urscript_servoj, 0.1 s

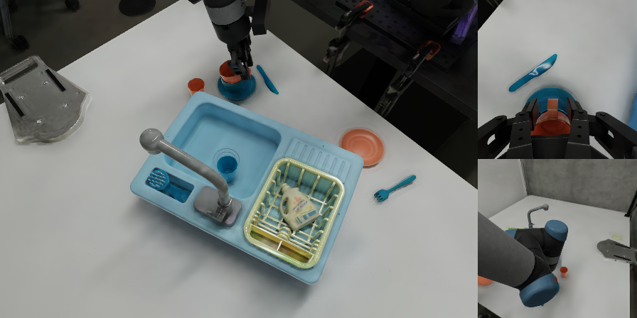R joints -223 -60 120 -137 -88 187, 426 -199 79, -15 18 -97, 77 64 1, 36. Camera 795 203 685, -29 -34 -89, -74 67 -2
servoj([-3.8874, -1.0399, 2.0987, -2.3952, -1.5380, 3.2669])
rq_move(148)

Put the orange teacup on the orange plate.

servoj([-3.8859, -1.0339, 2.1032, -2.4042, -1.5380, 3.2680])
rq_move(147)
